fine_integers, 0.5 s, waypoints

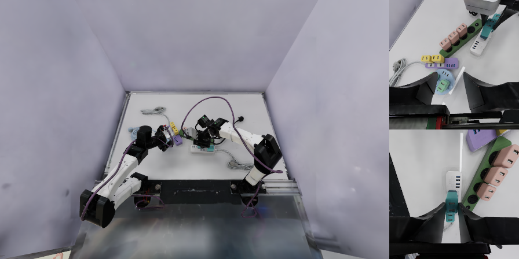R 232 -36 108, 2 46 -89, 100 -1 2, 26. L 248 153 156, 56 -68 -47, -82 -51 -24, 64. Camera -167 11 944, 52 -1 -86, -1 -100 0
23247,-3632,10753,-19681,-19642,-4993,2639,24787,15306,15582,20589,-13497,14089,6389

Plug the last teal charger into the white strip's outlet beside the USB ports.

22869,-4692,9895,-20033,-19856,-4623,0,24820,15268,15630,20619,-13639,14013,6380
